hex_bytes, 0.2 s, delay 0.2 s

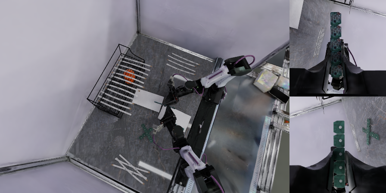R 138 975 270, -94 21 -28, 25 96 -11, 23. L 152 967 232, -40 21 89, -23 -96 13, 23. Camera 1142, 1 95 31, 100 -1 0

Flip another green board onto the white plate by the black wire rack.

7FF80D80D7E38077F863D800800800800800800FFF
